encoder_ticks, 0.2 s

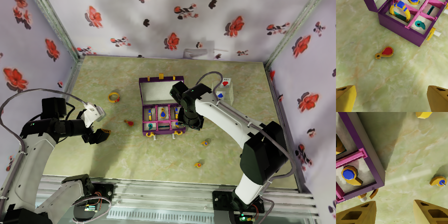R joints 38 107 87 -70 5 52, 281 -100 99, 5 -6 -100, -24 -97 5, 35. L joints 12 60 46 -52 39 55, 240 251 149, 44 -54 -72, -76 -65 1, 73. Camera -21 -15 784, 47 2 -88, 6 -100 1
2484,3264,3040,1250,2100,2642,35,2179,2736,2566,1462,2488,2670,73

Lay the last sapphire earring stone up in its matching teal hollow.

2411,3120,2816,1335,2061,2597,35,2179,2736,2566,1462,2488,2670,74
